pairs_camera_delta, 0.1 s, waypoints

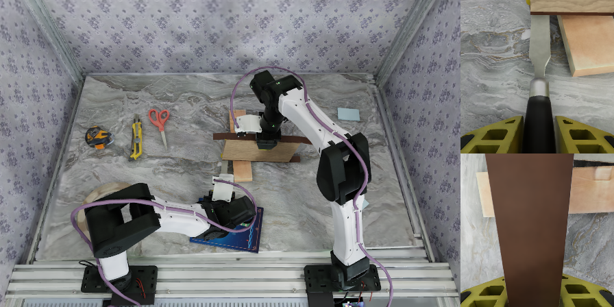R 98 -37 992, -14 48 87, -2 -88 48, 22. L -25 123 1005, 3 -36 93, 100 7 0, 21. Camera 971, 0 -49 -87

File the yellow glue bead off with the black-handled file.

R: position x=-2 y=+6 z=+5 rotation rx=-1.0 ry=-0.5 rz=-2.2 grip=-21 | L: position x=+11 y=-26 z=+8 rotation rx=+0.8 ry=+1.1 rz=-2.3 grip=-21
